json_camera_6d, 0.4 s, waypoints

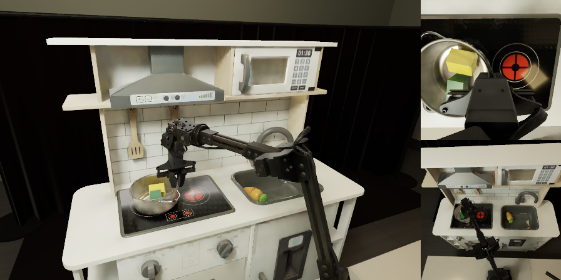R -88 107 671, -7 85 52, 94 -12 33, 8. Camera 416, 2 -93 -38
{"arm": {"position": [-0.088, 0.107, 0.671], "rotation": [-0.345, -0.507, 0.790, 0.936, -0.119, 0.332], "gripper": 0.008}}

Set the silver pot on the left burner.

{"arm": {"position": [-0.096, 0.113, 0.674], "rotation": [-0.352, -0.516, 0.781, 0.933, -0.128, 0.336], "gripper": 0.000}}
